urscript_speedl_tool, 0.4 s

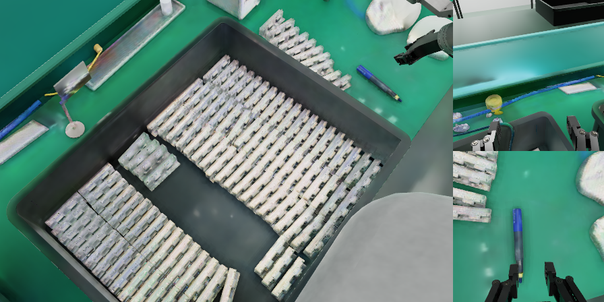R 395 759 617, -20 87 44, 74 -16 65, 29. L -427 555 -6, -57 24 79, 81 -1 59, 72. Camera 907, 0 90 44, 100 0 0

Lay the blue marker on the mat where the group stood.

speedl(in_tool([-0.001, -0.002, 0.002, 0.00, 0.00, 0.00]), a=5) # right
rq_move(151) # right
speedl(in_tool([0.000, 0.000, 0.000, 0.00, 0.00, 0.00]), a=5) # left
rq_move(0) # left
